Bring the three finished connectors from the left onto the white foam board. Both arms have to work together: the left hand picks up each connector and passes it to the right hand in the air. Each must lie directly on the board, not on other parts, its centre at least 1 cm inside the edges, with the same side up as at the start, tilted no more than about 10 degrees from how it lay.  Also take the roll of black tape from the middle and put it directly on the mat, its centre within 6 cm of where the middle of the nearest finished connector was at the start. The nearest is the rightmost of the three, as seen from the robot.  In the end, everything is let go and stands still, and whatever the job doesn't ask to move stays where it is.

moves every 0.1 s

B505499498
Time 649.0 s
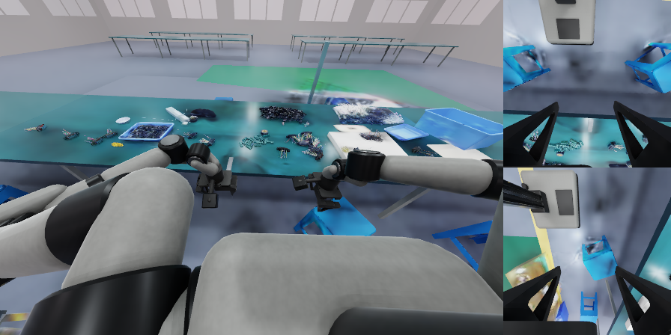C547 R561614320499600499502501600089e615526267 L470613325502600500400502499089e410556264

B510498500
B515498500
B518497500
B519497500
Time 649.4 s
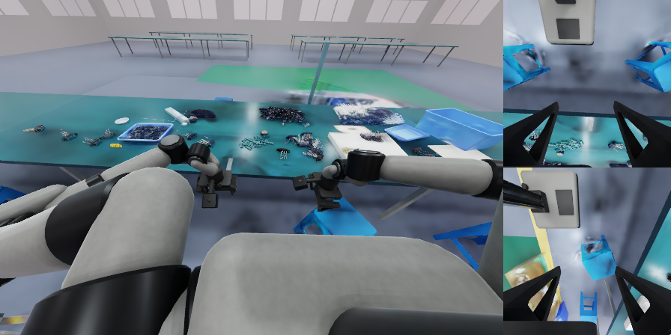C547 R560617320499600499502501600089e614529267 L470616325502600500400502499089e409559265

B519497500
B518496500
B518496500
B518496501
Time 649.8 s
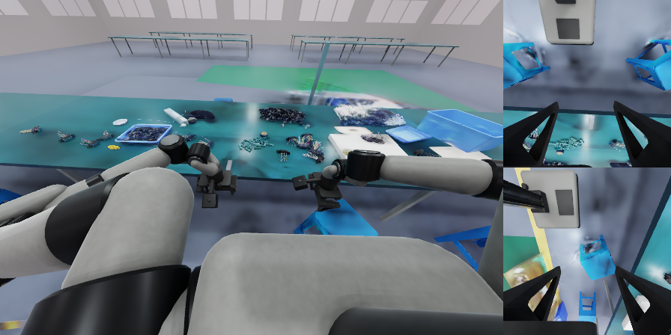C548 R562619318499600499503501600089e616531265 L472618324502600500400502500089e411561264

B519496501
B519497500
B519497500
B519497501
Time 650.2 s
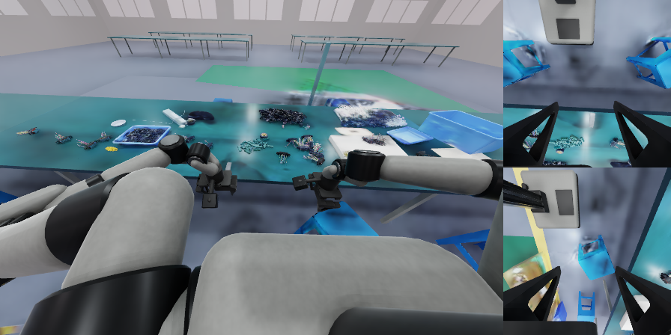C547 R562619323499600499501501600089e616531270 L471618328502600500400502499089e411561267

B519496501
B519496500
B518496500
B518496501
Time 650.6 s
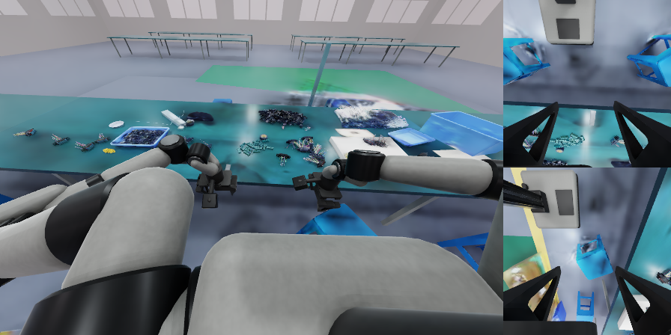C547 R563620319499600499503501600089e617531265 L473619324502600500400502500089e412562265

B518496501
B519497500
B519497501
B519497501
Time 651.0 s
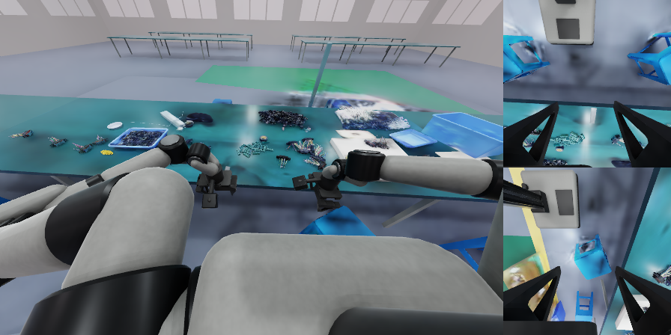C546 R561618320499600499503501600089e614530266 L470618326502600500400502500089e409560266

B519496501
B519496501
B519496501
B518496500
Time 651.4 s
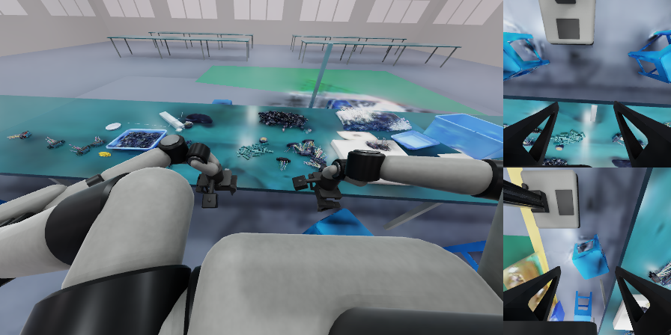C546 R562618321499600499501501600089e616530268 L471617325502600500400502498089e411560265

B518496500
B518497501
B519497501
B519497501
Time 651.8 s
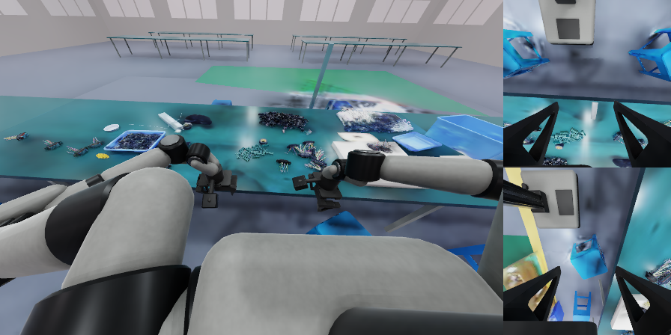C546 R562617320499600499502501600089e616529267 L472617325502600500400502499089e411559265

B519496501
B519496501
B519496500
B518496500
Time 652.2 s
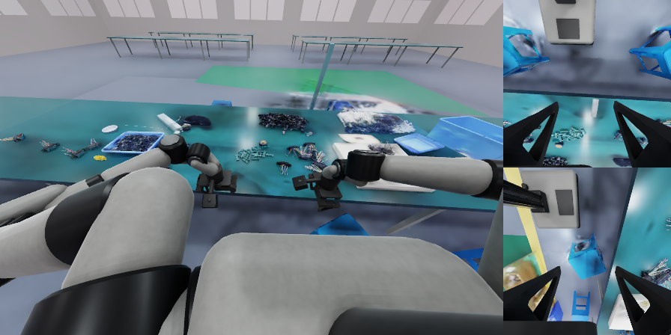C547 R563618320499600499502501600089e617530267 L473617326502600500400502499089e412560266

B518497501
B518497501
B519497501
B519496501
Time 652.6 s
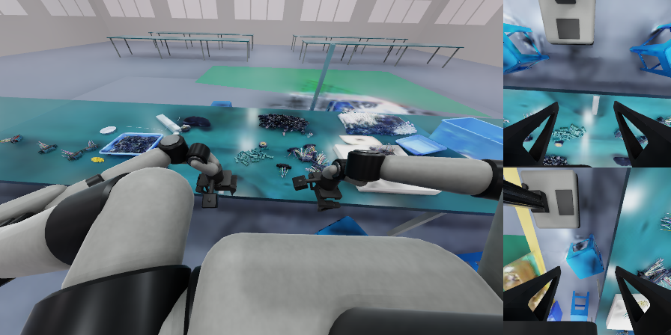C546 R560615321499600499502501600089e614526268 L470614325502600500400502499089e409557265

B519496501
B519496501
B519496500
B519496500
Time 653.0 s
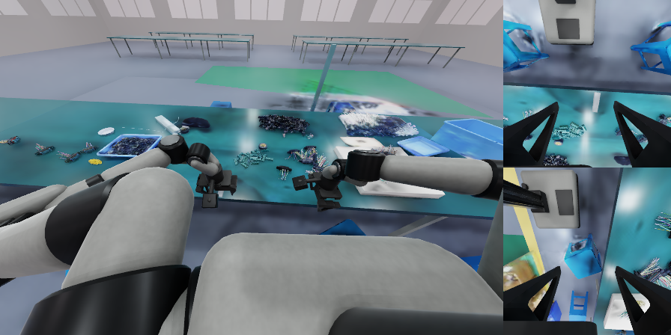C545 R564618323499600499502501600089e618529269 L474617328502600500400502499089e413560268

B518496501
B518497501
B518497501
B519497501
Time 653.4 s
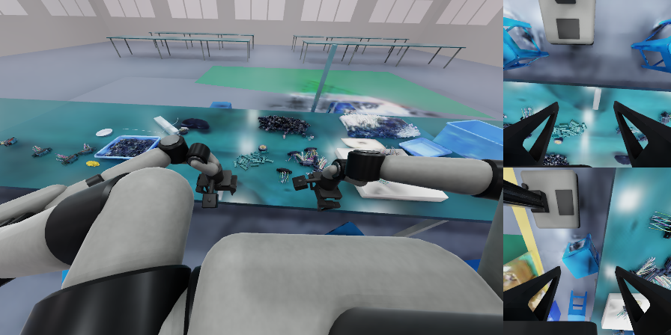C546 R566617320499600499503501600089e620529267 L476617326502600500400502500089e415559266

B519496500
B519496500
B519496501
B519496501
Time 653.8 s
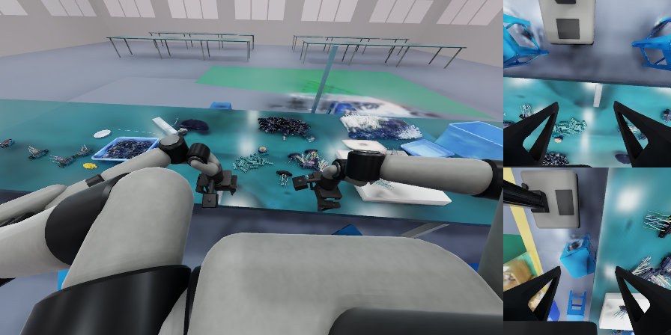C546 R564617319499600499502501600089e618528266 L473616325502600500400502500089e412559265

B519497501
B518497500
B518497500
B518496501
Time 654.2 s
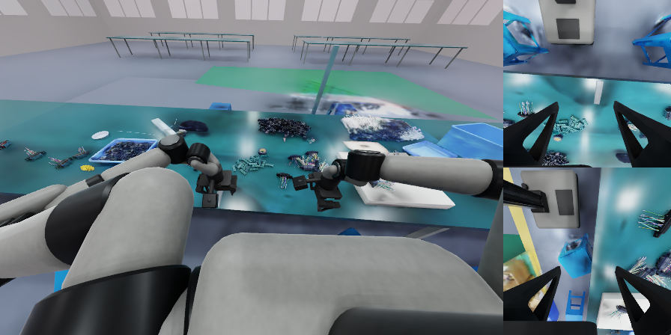C547 R564619322499600499500501600089e619531269 L473618325502600500400502498089e413561264

B519496501
B519496501
B519496501
B519496500
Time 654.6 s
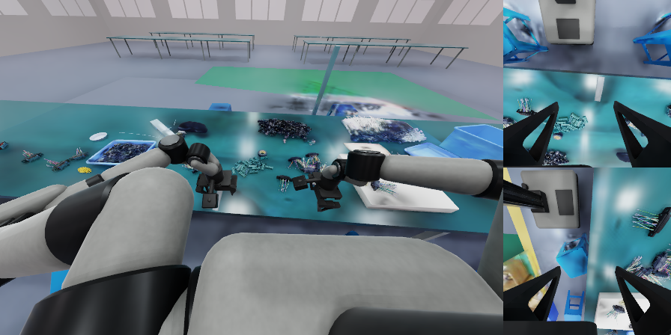C547 R560619318499600499502501600089e614530265 L470618323502600500400502499089e409561263

B518496500
B518497501
B518497501
B519497501
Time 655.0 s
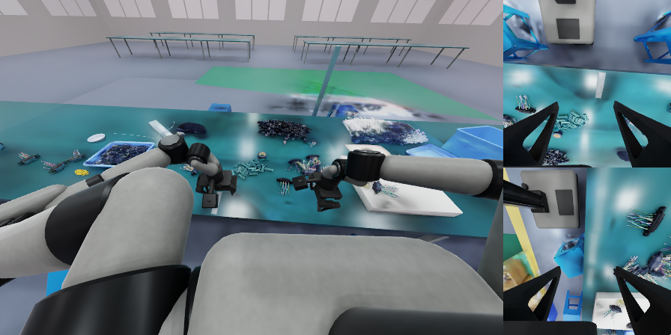C547 R564618321499600499503501600089e618530267 L474617326502600500400502500089e413560267

B519496501
B519496500
B519496500
B519496501
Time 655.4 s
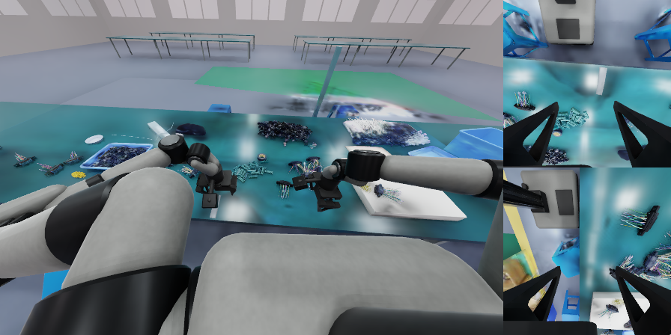C547 R561613318499600499503501600089e615524264 L471612324502600500400502500089e409555264

B519497501
B519497501
B518497501
B518496501
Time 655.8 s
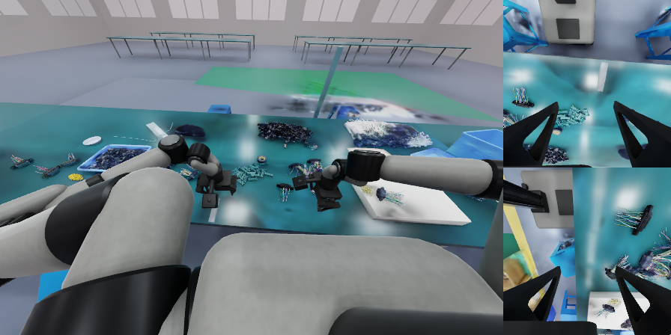C547 R561619319499600499502501600089e615531266 L471618324502600500400502499089e410561265

B518496501
B519496500
B519496500
B519496501
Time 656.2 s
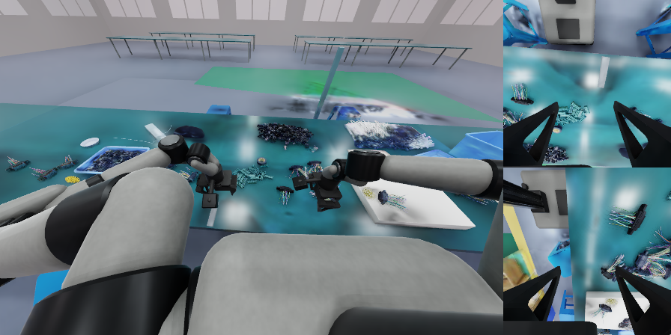C546 R564618321499600499502501600089e618529268 L473617326502600500400502499089e413560265

B519496501
B518497501
B518497501
B518497500
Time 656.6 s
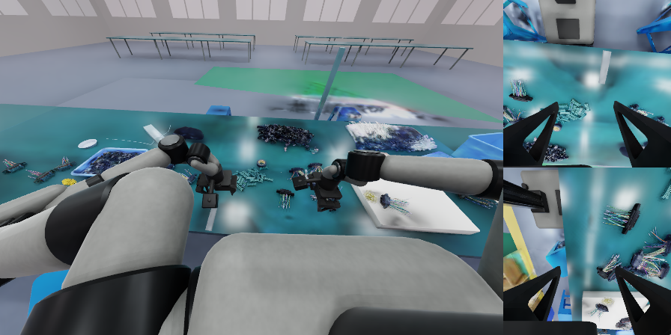C547 R563618322499600499502501600089e617530269 L472617326502600500400502499089e411560266

B519496500
B519496501
B519496501
B519496501
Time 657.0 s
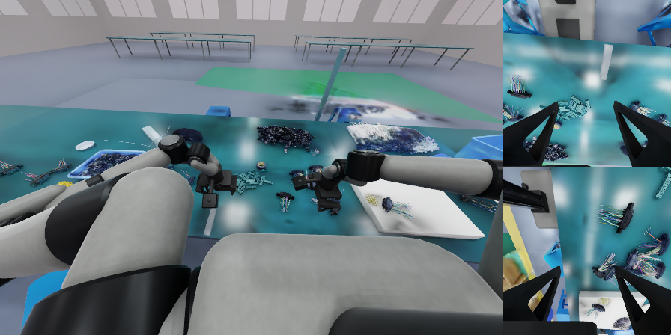C547 R563619318499600499503501600089e616531265 L472618324502600500400502500089e411561265

B519496501
B519497500
B518497500
B518497501
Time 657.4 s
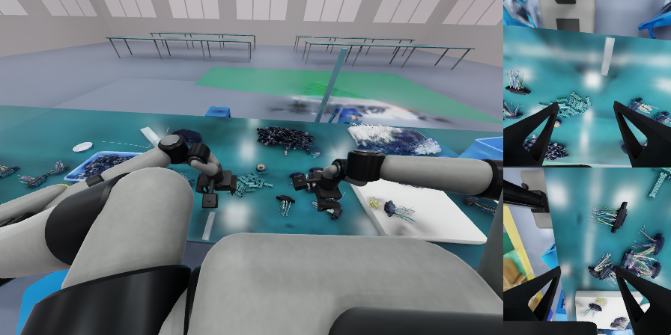C548 R565618318499600499502501600089e619530265 L474617323502600500400502499089e413560263

B518496501
B519496501
B519496501
B519496501
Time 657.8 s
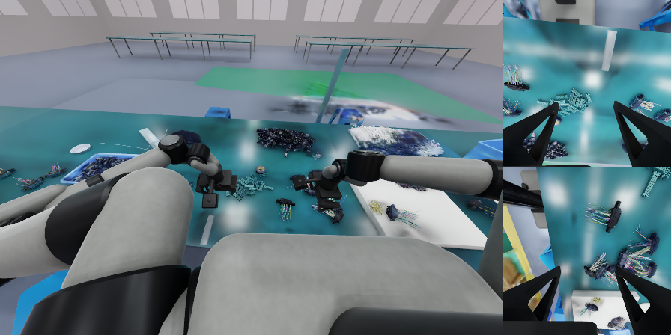C547 R561619320499600499502501600089e615531267 L470618325502600500400502499089e410561265

B519496500
B519497500
B518497501
B518497501
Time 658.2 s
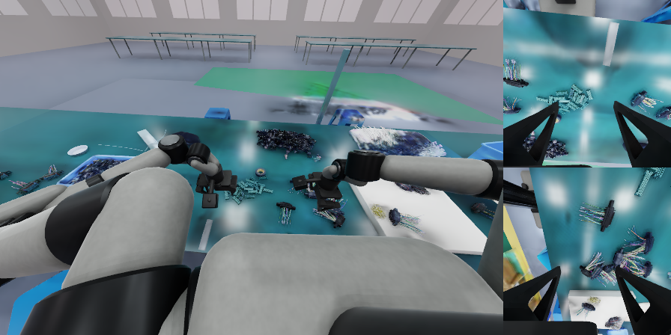C547 R565620318499600499503501600089e619531265 L474619324502600500400502500089e413562264

B518496501
B519496501
B519496501
B519496500
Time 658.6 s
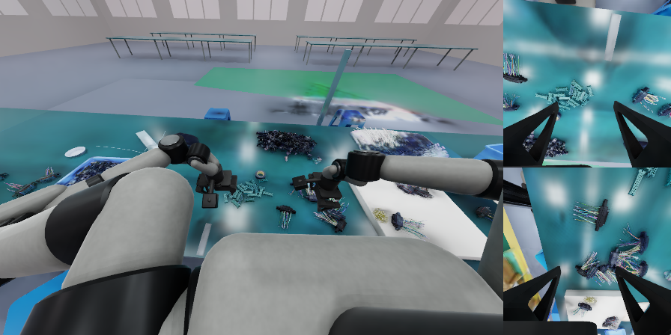C547 R563616319499600499501501600089e617527266 L472615324502600500400502499089e412558263

B519496500
B519497501
B519497501
B518497501
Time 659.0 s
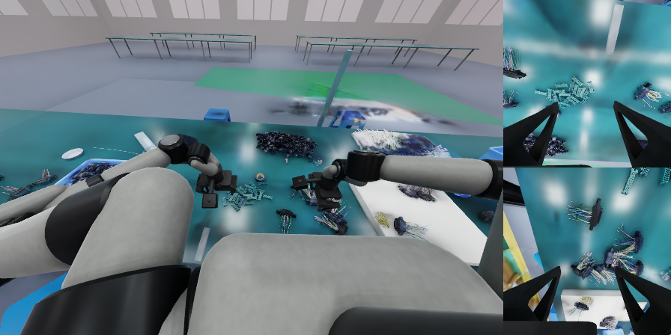C546 R563617319499600499502501600089e617528266 L472616324502600500400502499089e411559264

B518496501
B518496500
B518496500
B519496501
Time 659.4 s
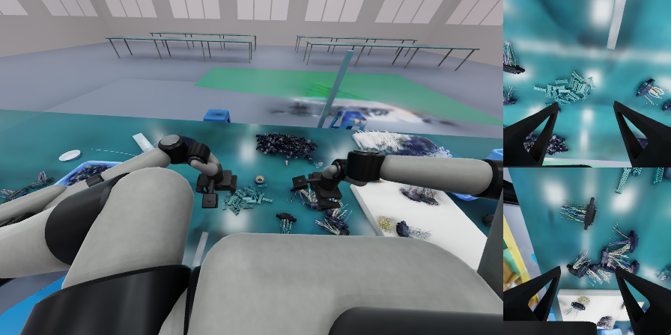C547 R563620318499600499503501600089e617532264 L473620324502600500400502500089e412562264

B519496501
B519496501
B519497500
B519497500
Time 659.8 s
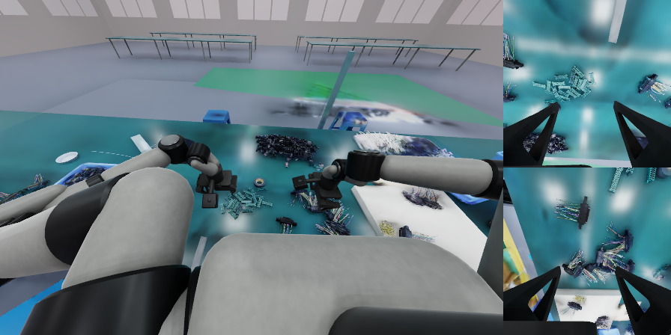C547 R563618318499600499502501600089e617530265 L472617323502600500400502499089e412560263

B519497501
B519496501
B518496501
B518496501
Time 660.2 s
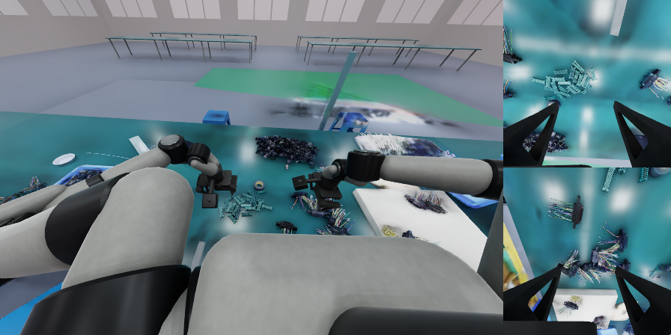C546 R565614318499600499502501600089e619526265 L475614324502600500400502499089e414556264

B518496501
B518497501
B519497500
B519497500
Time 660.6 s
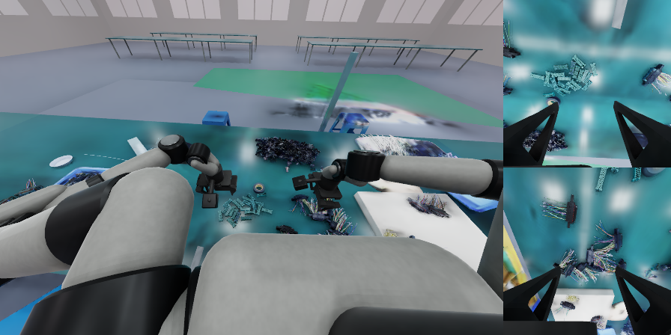C547 R562617320499600499502501600089e616528266 L471616324502600500400502499089e411559264

B519496501
B519496501
B519496501
B519496501
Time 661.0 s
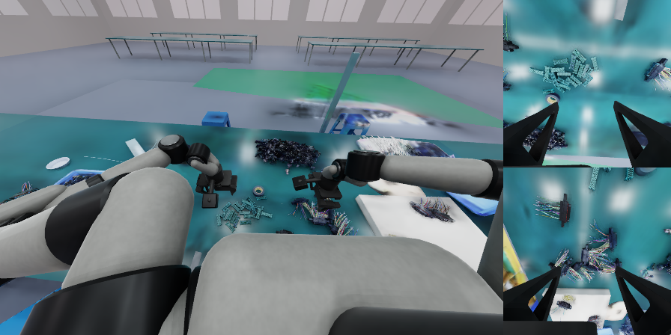C547 R564617324499600499502501600089e618528271 L473616329502600500400502499089e413559268

B518496501
B518496501
B518497500
B519497500
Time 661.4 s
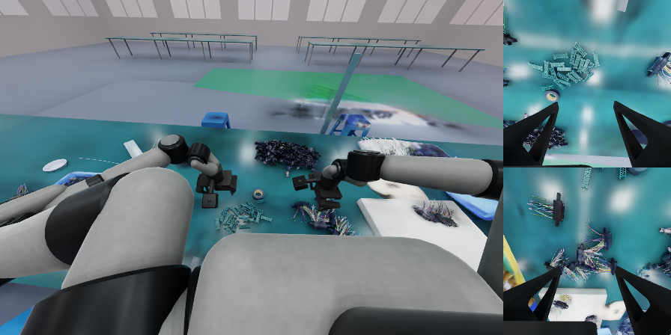C547 R564617321499600499503501600089e618529267 L473617326502600500400502500089e412559266

B519497501
B514497501
B509497500
hold
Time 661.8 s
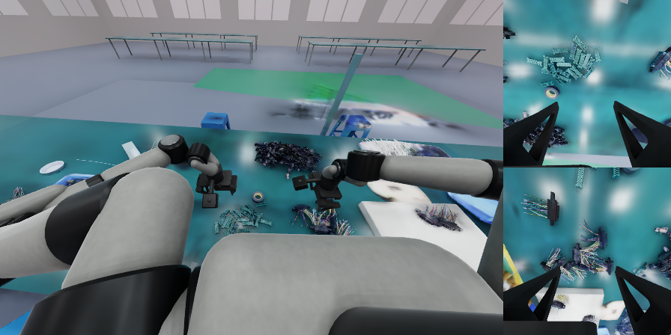C547 R563617320499600499501501600089e618529267 L472616323502600500400502498089e413559262

hold
hold
hold
L491500497500501502460
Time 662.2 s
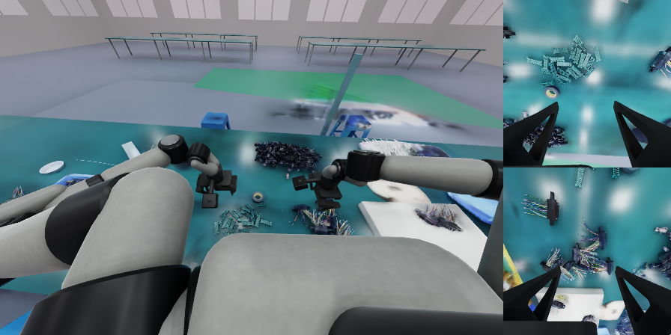C547 R563617319499600499501501600089e618529267 L472616324502600501400502498082e412557262

L481500494501503503460
L467500489501506506461e489453491
L459502483500507508482e490430492
L446502481501508511500
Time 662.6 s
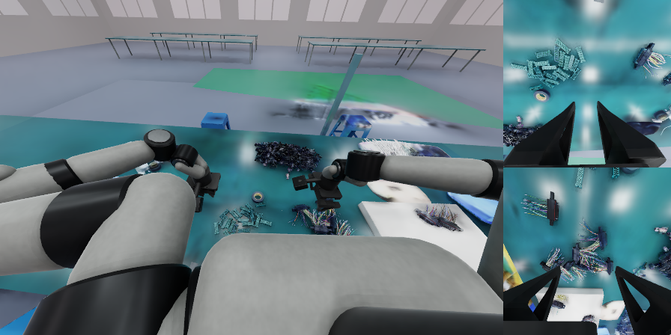C547 R563617319499600499501501600089e618529267 L459615321495600504400495505035e410539259

L441505479501509511500
L436510476501510510500e522418495
L437509480503510507500
L446511487505509502500
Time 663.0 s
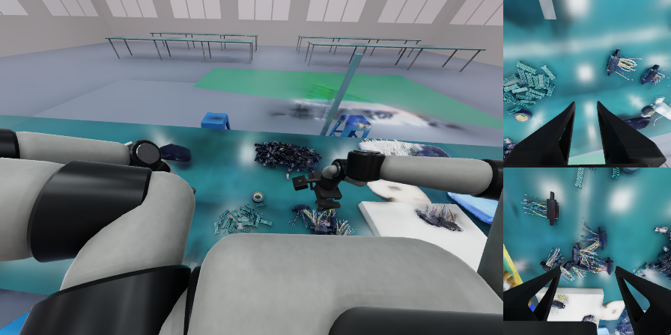C547 R563617319499600499501501600089e618529267 L437621312488599509403486519035e416510258

L447516485504508500500
L446522485504508498500
L448525483504508497500e499505498
L451529480503508496500e494514499
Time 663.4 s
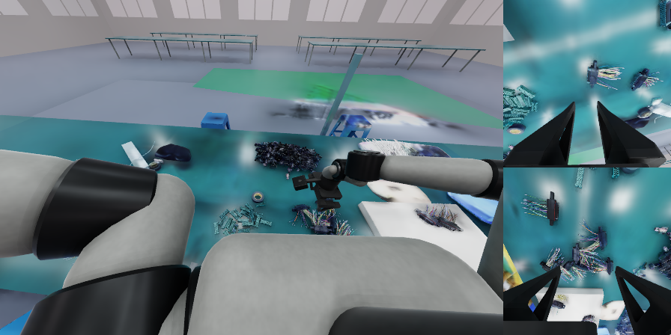C547 R563617319499600499501501600089e618529267 L415630305492598516405487530035e418507257

L455529485504508495500
L469532490503506496500
L481537487500504497500
L498533494500502497500
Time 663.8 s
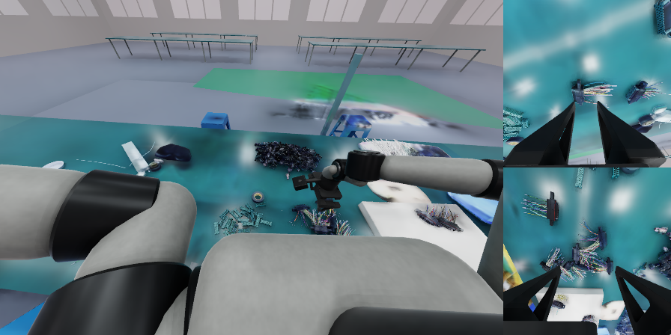C547 R563617319499600499501501600089e618529267 L402642302498598520407490536035e414516258

L503526498
L501514500
L498505500
L498501500
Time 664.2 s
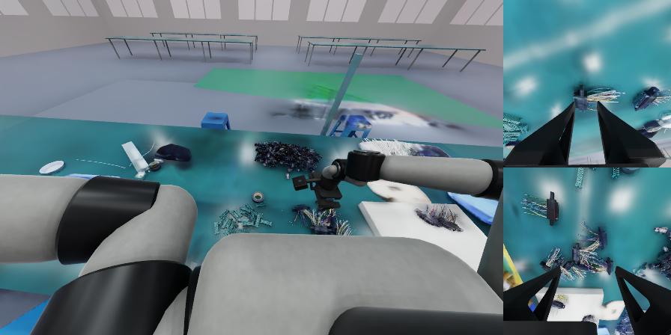C547 R563617319499600499501501600089e618529267 L403647302499598521407491536035e412521258

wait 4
L502510501
L505519502500501501500
L507526499
L505527498
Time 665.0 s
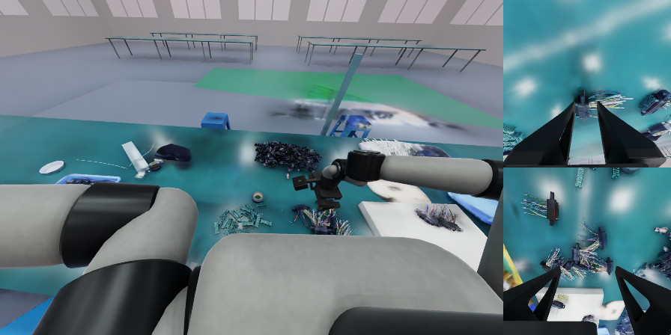C547 R563617319499600499501501600089e618529267 L404654303498598521408490538035e411528258

L501522498
L502517498
L502512499
L501509500
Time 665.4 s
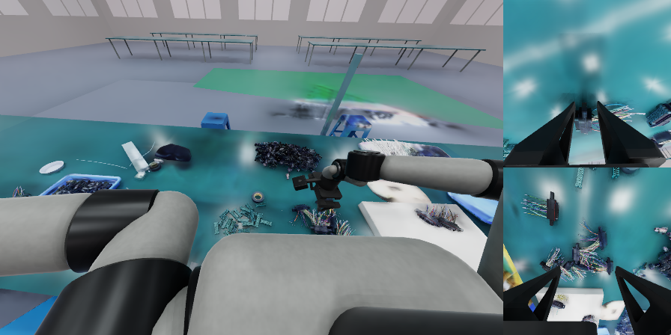C547 R563617319499600499501501600089e618529267 L404660303498598521408490537035e409535257

L501504500499500499465
L500501499499500499465
L501500500500501500479
L501500500500501500493
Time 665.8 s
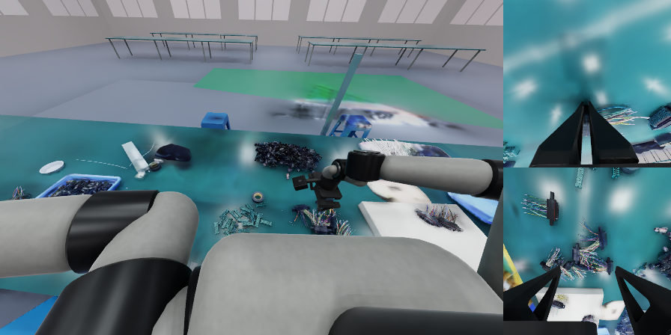C547 R563617319499600499501501600089e618529267 L404661302498598520408490538007e409536257

L501500500500500499493
L501500500500500499493
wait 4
R498500500500495499460 L500493500
R497500499500490499460 L500486500
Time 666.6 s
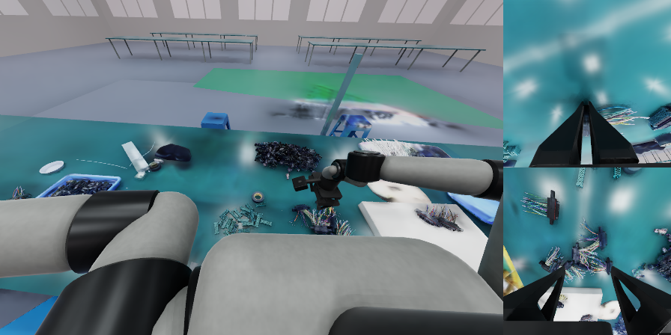C547 R563617319500600499496501600064e618528267 L404661301498598519408491538007e410535257

R495499499499482498461 L500475500
R495499500499477496482 L500465505
R494499501499474496500e492485504 L507461510502502502493
R491498500499471496500e491484505 L515462513502503503493
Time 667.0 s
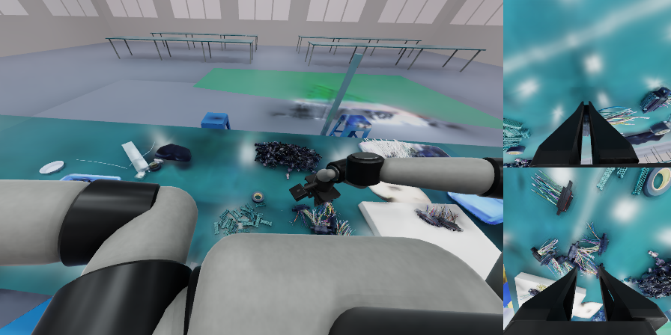C547 R560618318505600496463505593035e616525267 L407648303499598520409491539007e412524258

R492495503500470496500 L526472516502504503493
R491495505501469496500 L529480517502504504493
R493499500499470495500 L534485519503505504493
R492500498499470495500 L536485521503505504493
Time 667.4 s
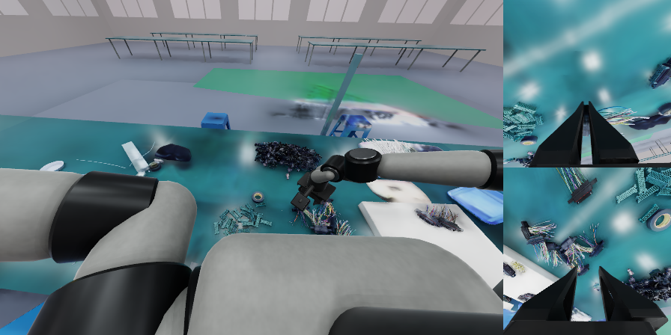C547 R556617318511599500427508568035e614522269 L420641309495597522412486545007e413518258

R492499500500470495500 L535486521503505504493
R492499499500470495500e492493509 L538487520503505503493
R492499499500469496500e491493510 L538488519502506502493
R491497502501469496500 L538488519503506502493
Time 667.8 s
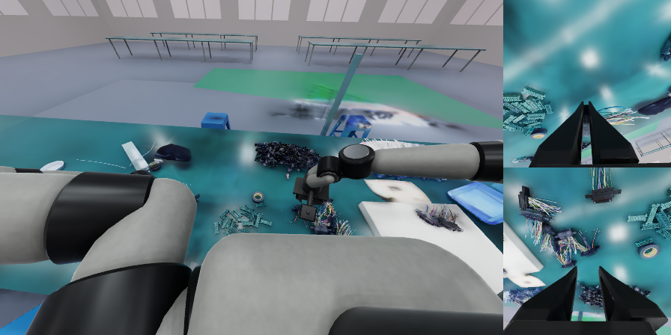C547 R553617317517598505406515530035e611520273 L434636316493597525417480552007e412523258

R491497503502470496500 L539488517503507503493
R490499501502470497500 L542489514503508502493
R490499500502469497500 L543489513504510501493
R491500500502469497500 L543489512504512502493
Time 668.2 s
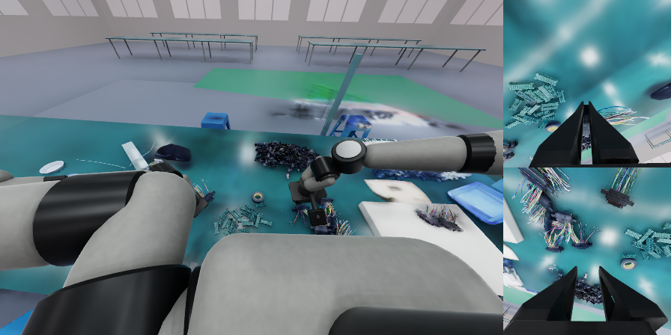C547 R550616317517598514402518493035e609520276 L448634319492596527423477559007e409533258

R490500500503470497500 L545484517505514502493
R491500500503470497500 L545482519507515501493
R490499498503469497500 L546486511506517501493
R489499498503469498500 L545486508506518502493
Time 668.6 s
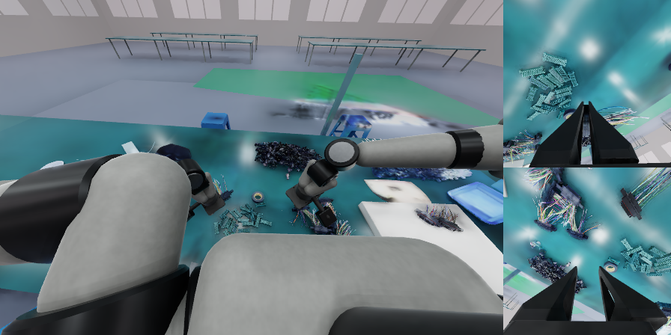C547 R546616318512596526418524448035e607520279 L467630322496594533440471575007e412544263

R488499496503469499500 L546486506505519501493
R489499496503470498500 L545487504505520501493
R489500496503470498500 L545488501505521501493e528441538
R488500496503469499500 L541484507508523503493e533436540
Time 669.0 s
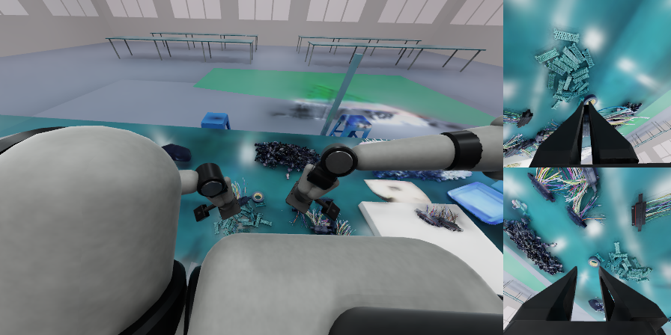C547 R541615318500594535449530420035e606520280 L484629319505594535460470586007e419540273

R490501494503469499500e497495499 L545479511510527503493e537444540
R491501494503470498500e494487498 L550481506509528503493e539456537
R490497498504474499500 L543483507508522502493
R487494503505477500500 L535488505506517501493
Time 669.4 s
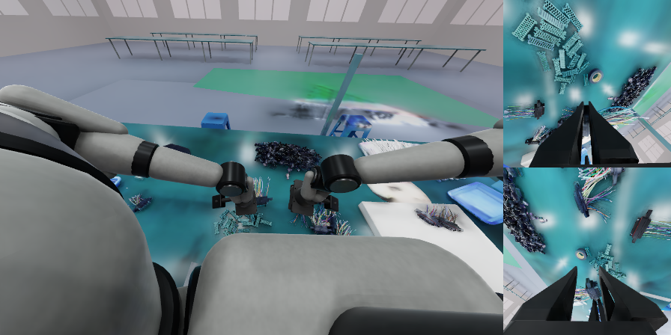C547 R538615316488592537485535408035e604516279 L501623319515590540490461592007e432525286

R492498499502483500500e484475500 L523495498502512501493
R494499499501487500500e477468501 L518495500502509501493
R497495506503493499500 L510496503503505500493e513487506
R497495506502497500500 L503499501e508490502
